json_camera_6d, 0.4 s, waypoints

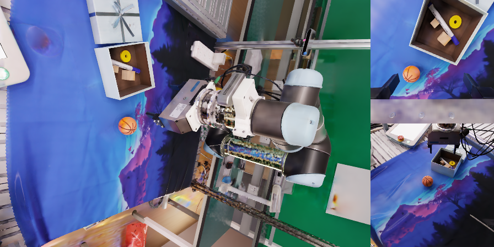R -66 -69 582, -79 -20 59, 53 -71 46, 111. Camera 579, 79 20 -58
{"arm": {"position": [-0.066, -0.069, 0.582], "rotation": [-0.326, -0.671, -0.666, 0.526, -0.714, 0.462], "gripper": 0.111}}

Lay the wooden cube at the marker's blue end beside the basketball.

{"arm": {"position": [-0.098, -0.131, 0.599], "rotation": [0.074, -0.970, -0.233, 0.612, -0.141, 0.778], "gripper": 0.111}}
